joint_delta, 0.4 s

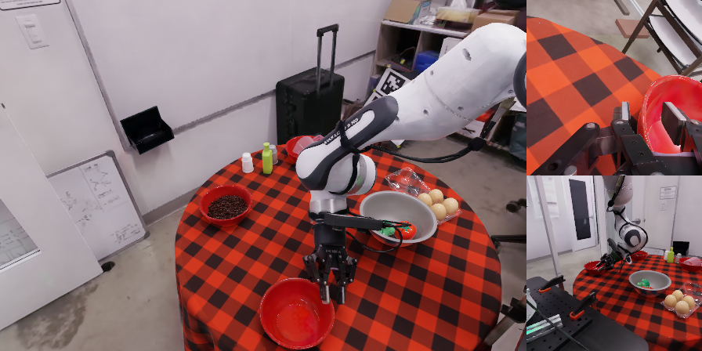R joints -12 61 13 -89 26 103 3, 486 156 64, -59 61 -53, 48 80 37, 31. Camera 292 495 709, 60 -51 -62, -68 -74 -5

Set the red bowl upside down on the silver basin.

R502516501514502505498501
